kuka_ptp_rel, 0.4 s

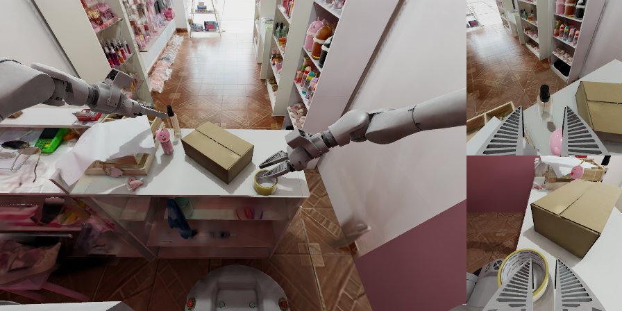R joints 46 -46 -148 -79 67 25 41, 504 -91 49, 0 74 -67, 100 0 0, 42. L joints 14 68 30 -90 -52 45 -31, 699 336 180, 63 -40 -67, -54 -84 0, 75. Base. Head 0 48. Camera 61 27 624, 67 0 -74, 1 -100 0

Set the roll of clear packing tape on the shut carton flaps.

R: PTP_REL {A1 -1.54, A2 0.65, A3 0.40, A4 1.39, A5 0.00, A6 0.71, A7 -0.19}
R: GRIP(42.3)
L: GRIP(75.8)
